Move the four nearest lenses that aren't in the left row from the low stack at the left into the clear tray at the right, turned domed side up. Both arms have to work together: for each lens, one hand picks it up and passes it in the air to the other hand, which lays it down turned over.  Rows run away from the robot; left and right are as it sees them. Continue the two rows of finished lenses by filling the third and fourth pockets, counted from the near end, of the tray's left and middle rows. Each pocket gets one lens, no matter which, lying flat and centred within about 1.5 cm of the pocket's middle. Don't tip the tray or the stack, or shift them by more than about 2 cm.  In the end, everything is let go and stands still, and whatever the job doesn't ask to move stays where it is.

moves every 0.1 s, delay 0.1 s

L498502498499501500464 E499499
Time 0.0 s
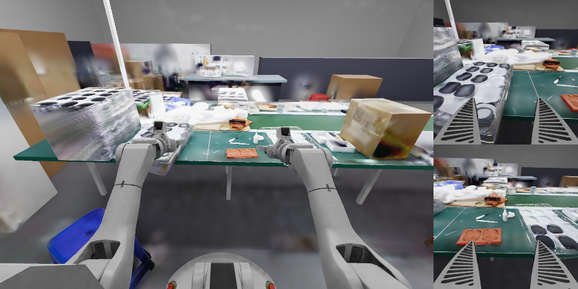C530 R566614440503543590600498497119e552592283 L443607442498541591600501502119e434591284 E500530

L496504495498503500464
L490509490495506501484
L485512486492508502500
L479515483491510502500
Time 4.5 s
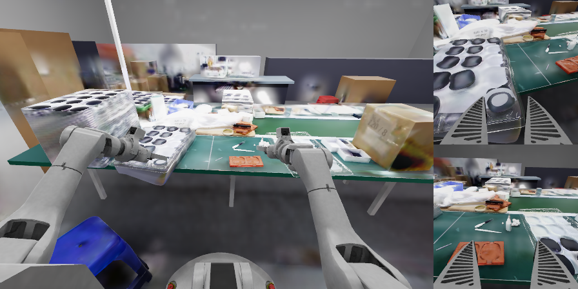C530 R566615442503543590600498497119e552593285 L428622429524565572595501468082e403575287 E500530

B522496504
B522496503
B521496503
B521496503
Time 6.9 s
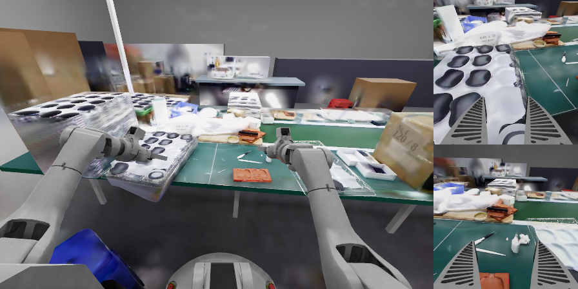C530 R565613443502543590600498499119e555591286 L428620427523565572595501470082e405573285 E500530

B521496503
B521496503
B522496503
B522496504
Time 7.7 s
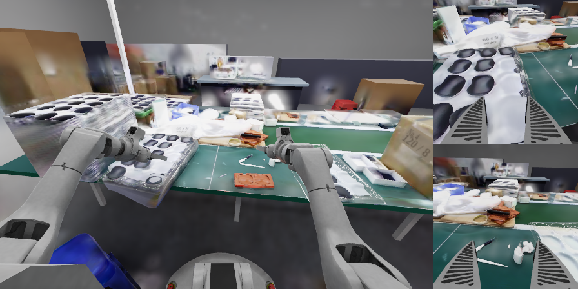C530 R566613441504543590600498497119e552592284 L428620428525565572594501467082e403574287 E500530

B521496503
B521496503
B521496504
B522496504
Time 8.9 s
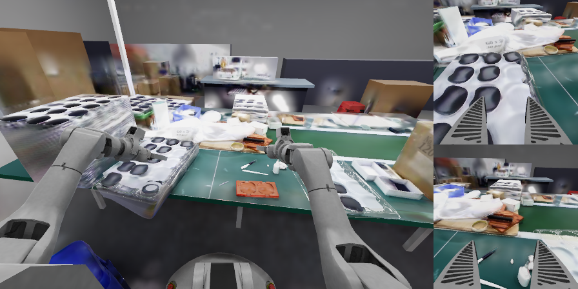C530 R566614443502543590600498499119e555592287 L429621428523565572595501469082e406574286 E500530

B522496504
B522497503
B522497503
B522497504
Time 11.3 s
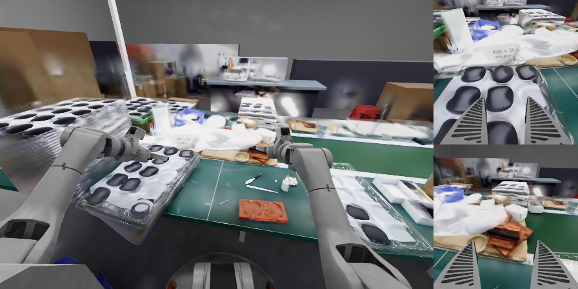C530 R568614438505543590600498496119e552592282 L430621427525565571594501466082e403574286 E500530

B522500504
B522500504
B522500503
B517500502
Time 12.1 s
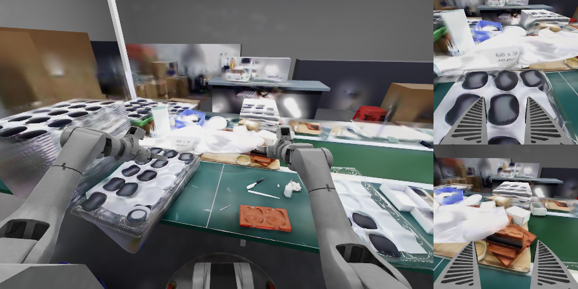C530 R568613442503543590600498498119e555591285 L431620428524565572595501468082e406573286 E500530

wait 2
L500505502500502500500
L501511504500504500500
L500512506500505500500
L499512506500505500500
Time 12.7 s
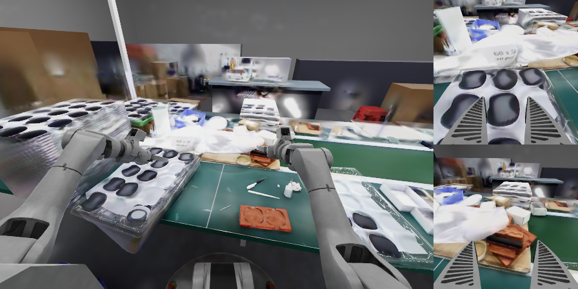C530 R568613442503543590600498498119e555591285 L431623429527565571593500464082e406572287 E500530

L498511504
L498512502
L500512500
L500513499
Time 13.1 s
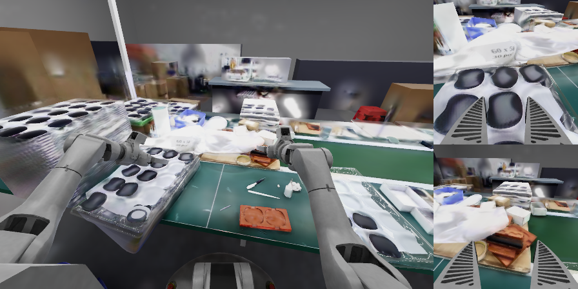C530 R568613442503543590600498498119e555591285 L431628430530565570592500461082e405571288 E500530

L498509500
L497506500
L497503500500500500479
L499502500500500500479
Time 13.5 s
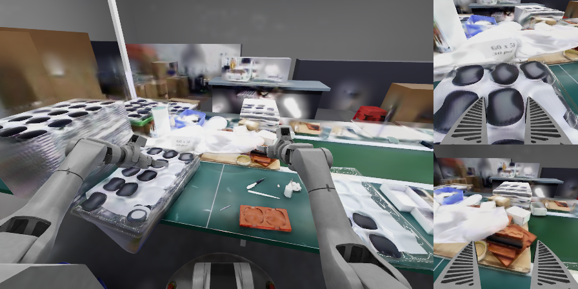C530 R568613442503543590600498498119e555591285 L431631430530565570592500461075e406571288 E500530

L499501500500500501488
L499500500500500501488
L499500500500500500488
R499497497501499500473 L499494500
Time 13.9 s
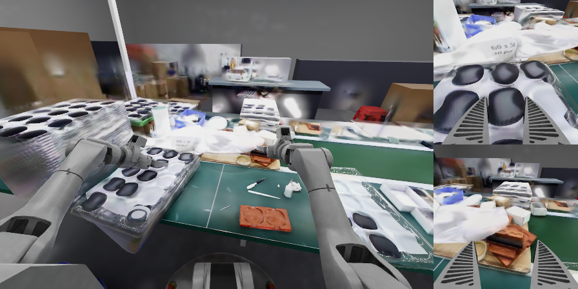C530 R568613442503543590600498498119e556592284 L431631430530565570592500461075e406571288 E500530

R498495495502498500473 L500488499
R495492489504495499490 L506476496499502495490
R492490484506493499500 L512468493497504489490
R494495488504495500500 L507476496498503492490
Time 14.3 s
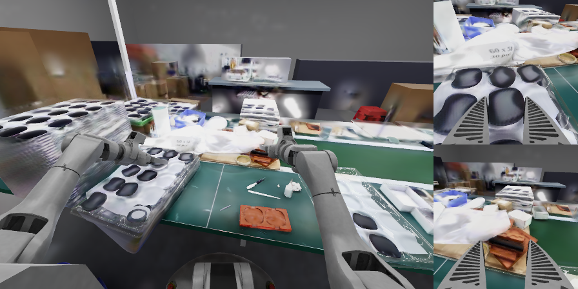C530 R567609439499539592600497502090e558593282 L433625429535565568591495459075e405570288 E500530

R494495486504494500500 L510480493498503492490
R492488482507492499500 L520478488496504488490
R494488481507493499500 L519478488496504489490
R493490480507493499500 L521479487497504489490
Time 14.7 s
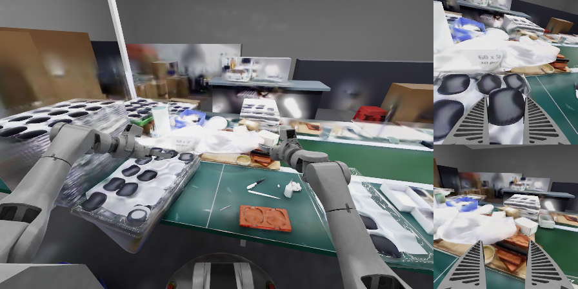C530 R564604433489530595599495512091e563597272 L440615425549561562586479454075e403566290 E500530

R492488479508492499500 L524479485497505487490
R493489480507492499500 L523481486497505488490
R492489480506492499500 L522481487496504488490
R491487480507491499500 L525480485496505487490
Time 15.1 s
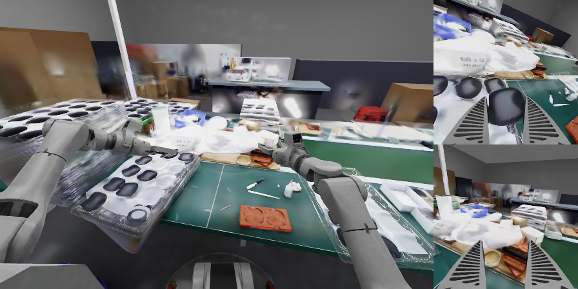C530 R560598426479519596597492523091e569600263 L450607419563554556578462449075e402565291 E500530

R492488481507492499500 L524481486497505488490
R492489480507492499500 L524482486497505488490
R491487479507491499500 L527480485496505487490
R492488481507492499500 L524481486496504488490
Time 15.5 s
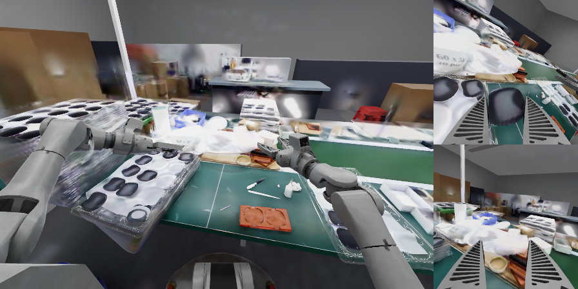C530 R557592418467509594593488534091e573600256 L460600413575544549566447446075e402564292 E500530

R492487481507492499500 L525481486496505488490e496494501
R491488480507492499500 L527480484496506486490e496493501
R493490481507493499500 L517483488497504489490
R492489481507492499500 L521481487497504489490
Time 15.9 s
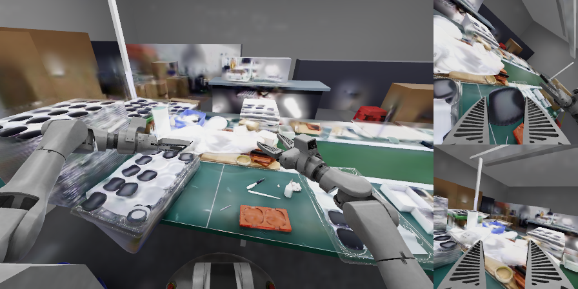C530 R554586412458501591590483541091e577600252 L469593408585534541553435445075e402562293 E500530

R492488480507491499500 L527479485496505487490
R493489482507492499500 L525481485496505488490e500498501
R493489481507493499500 L525481485497505488490e498497501
R492487480507492499500 L521482487497504488490
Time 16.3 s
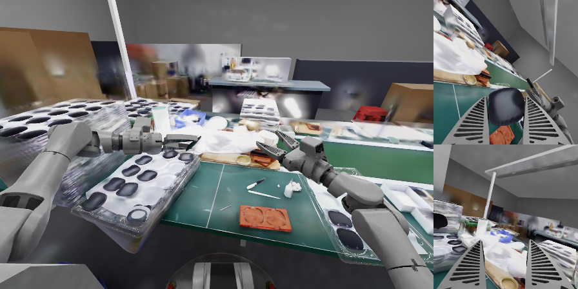C530 R550579404447491584583476550091e580600249 L481583401593518533534424445075e403563293 E500530

R493488482506492499500 L521484488497504489490
R493488482507492499500 L524483485496505488490
R492486480508492499500 L526480484496506486490e504502502
R494486483507493499500 L525482485496505487490e502500502
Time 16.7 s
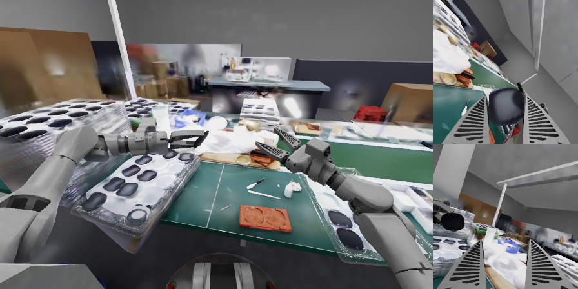C530 R546574396437483576576469557091e582599249 L491576395597502525515416447074e405565294 E500530

R494485483507492499500 L520484489497504489490
R493483482508491499500 L523482486497505488490
R494484483508493499500 L524482486497505488490
R494484483508493499500 L525482484496505488490
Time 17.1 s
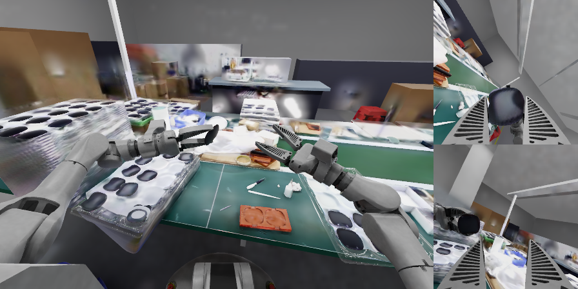C530 R543568389429477566569462561091e584599252 L500569391597488519499413450074e408567295 E500530

R493483482508492499500 L526480483496505487490e508507501
R494483484508492499500 L525482484496505488490e506504502
R493483483508492499500 L521485488497504489490
R492483482508492499500 L524482486496505488490
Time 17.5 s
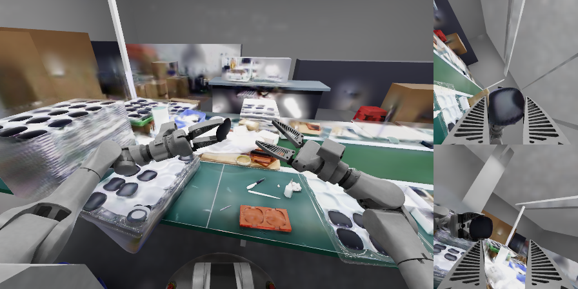C530 R541562381421471555561454564091e585598255 L510561385595472514480413455074e412570296 E500530

R492485483507492499500 L524482485496505488490
R493486484507493499500e514494508 L524483485496505488490
R493486485507493499500e517493506 L523483486497505488490e513506504
R496489488506494499500 L521485487497505490490e511503505
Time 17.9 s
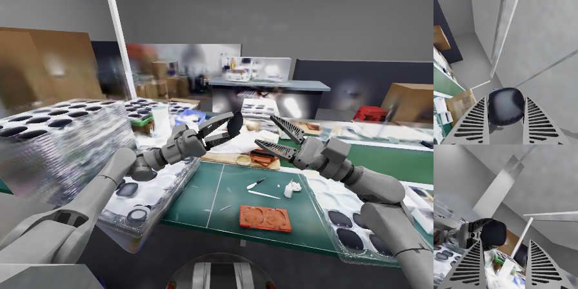C530 R538557375416467544555448566091e588597259 L518555379590458509464415461074e418574296 E500530

R497492492504496499500 L511489494498502493490
R497494494503497500500e512495501 L510490494499502494490
R497494493502497500500e516494500 L510492494499502495490
R500495495502498499500 L509492495499502495490
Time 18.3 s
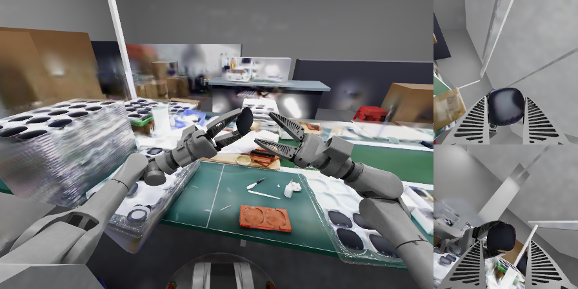C530 R536554371413466537550444566091e592595261 L524550376586449506454418465074e422576298 E500530

R499495496 L507493495499502496490
R498496496502498500500 L506494496499501496490e501498502
R498497495e513494500 L505494497499501496490e499497502
R498497496502499500500e516493499 L502496499
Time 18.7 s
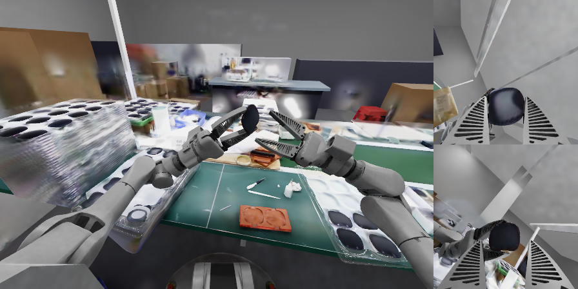C530 R535552370413465534549443566091e595594261 L528548374583445505449420468074e424576298 E500530

R500498497 L502494498500501498490
R500498497501499500500 L504495497499501497490
R500498498 L503496498
Re508496501 L502499499
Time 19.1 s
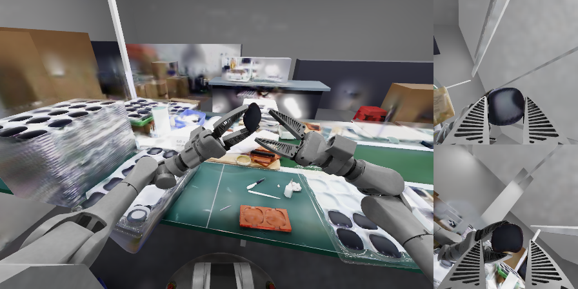C530 R535552369412465533548441565091e598592261 L528547373582443505447421469074e424576299 E500530

Re508496500
hold
hold
hold
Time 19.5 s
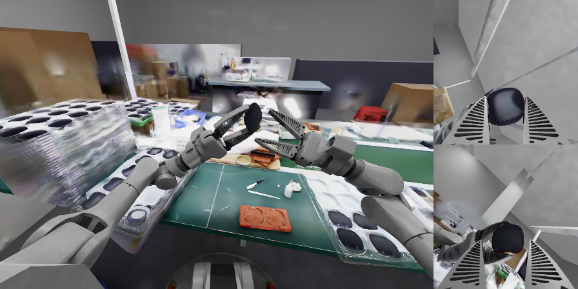C530 R535552369412465532548441565091e599592261 L529547373582442505447421469074e424576299 E500530

hold
hold
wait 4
R495496501
R491493503
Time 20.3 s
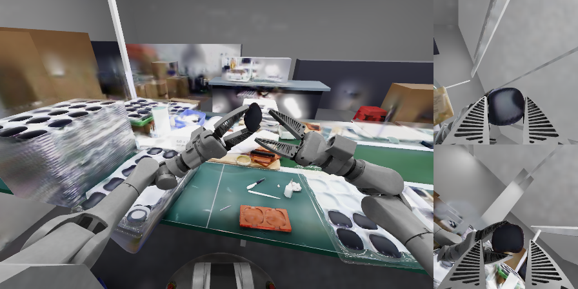C530 R535551369412464532548441565091e599591262 L529547373581442505446422469074e425576299 E500530

R484491505
R480489507501499500500
R484491505
R489493504
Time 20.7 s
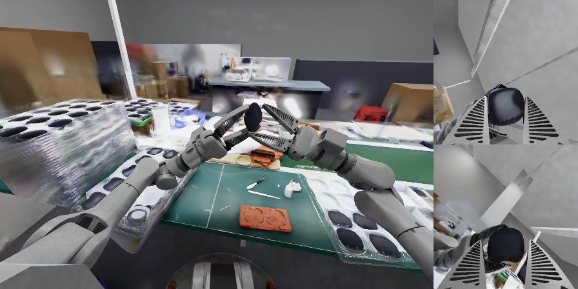C530 R529547371412463531548441565091e598592264 L529547373581442505446422469074e424576299 E500530

R493497502500500499471
R496500500500500499471 Le497496502
R499500500500500500488 Le497496502
R500501501500500500489
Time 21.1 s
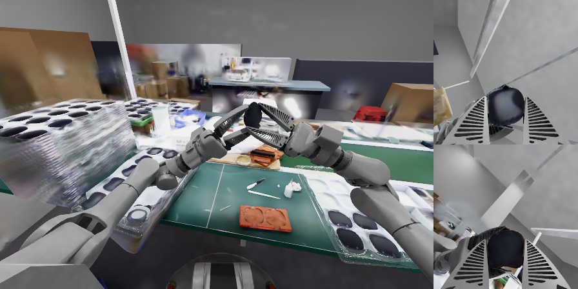C530 R527546372412463531548441565074e598592265 L528546374581442505446422469074e424576299 E500530

R500501501500500500489
R500500500500500500489
Re504498498 L500500499500501500514
L500500499500500500510
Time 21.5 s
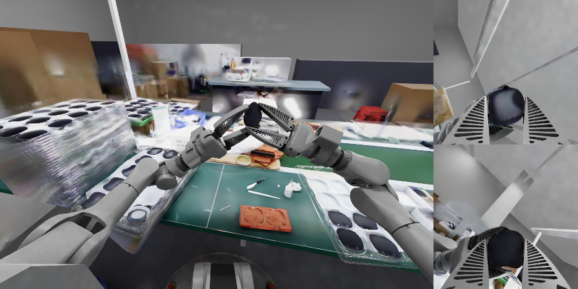C530 R527546372412463531548441565074e598592265 L528546374581442505446422468076e424576299 E500530

R505501497 L497501502500500500507
R511501494499501500490 L493503507
R521509495495504499490 L486507511501498505500
R526517497491506499490 L481509514503497509500
